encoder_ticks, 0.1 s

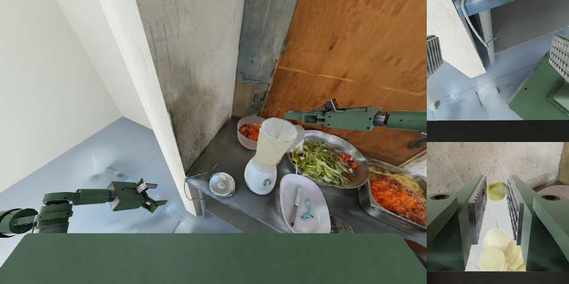R joints 152 -35 50 125 68 -61 -147, 548 -285 478, 68 58 -45, 58 -80 -16, 17. L joints -96 -36 165 -148 2 66 -36, 383 236 160, 37 -44 -82, -77 -64 0, 85. Torso joints 357. Base. Head 0 48. Camera 113 -1 804, 68 0 -74, 0 -100 0
3782,1649,2611,3469,2826,1355,370,17,952,1639,3931,368,2069,2802,1638,85,357,0,0,2048,2048,2594

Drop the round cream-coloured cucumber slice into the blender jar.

3786,1653,2610,3475,2838,1362,354,14,952,1639,3931,368,2069,2802,1638,85,357,0,0,2048,2048,2592
